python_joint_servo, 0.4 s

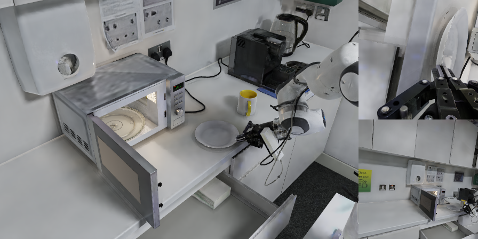R joints 9 6 -33 -144 113 138 -54, 539 -133 24, 78 29 -55, 51 19 84, 3. Camera -11 796 879, 56 -58 -58, -72 -69 0
arm.servo_j([0.159, 0.108, -0.568, -2.516, 1.974, 2.405, -0.946])
arm.gripper.move(0.003)

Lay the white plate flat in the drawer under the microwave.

arm.servo_j([0.152, 0.100, -0.567, -2.521, 1.965, 2.405, -0.942])
arm.gripper.move(0.000)
